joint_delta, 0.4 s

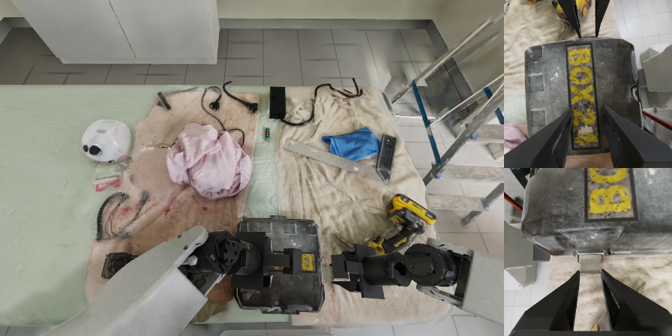R joints -49 -59 91 115 -30 -31 27, 372 -92 49, 0 52 -85, 100 -4 -3, 34. L joints 16 48 -46 -118 -10 39 63, 390 71 99, 1 -48 -88, -100 8 -5, 46. Camera 328 111 678, 46 -1 -89, 0 -100 1

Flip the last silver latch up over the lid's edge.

R517513476505498509500476 L494507486516482511495501
